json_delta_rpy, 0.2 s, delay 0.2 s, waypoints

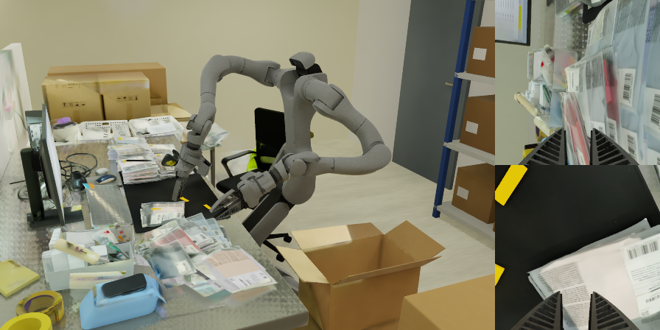R 303 11 78, 29 -20 -94, 58 81 1, 28. L 226 334 136, 90 -1 -44, -44 -6 -90, 25. Base. Camera 615 1715 841, -33 -88 -34, -94 35 0

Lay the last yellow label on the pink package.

{"right": {"position": {"x": -50.9, "y": 0.9, "z": -4.6}, "rotation": {"roll": 0.4, "pitch": 0.3, "yaw": -15.9}, "grip": 0.25}, "left": {"position": {"x": 0.2, "y": 0.0, "z": 0.0}, "rotation": {"roll": 0.1, "pitch": 0.0, "yaw": -0.6}, "grip": 0.21}, "base": {"forward": -0.6, "left": 0.5, "turn_left": 0.0}}
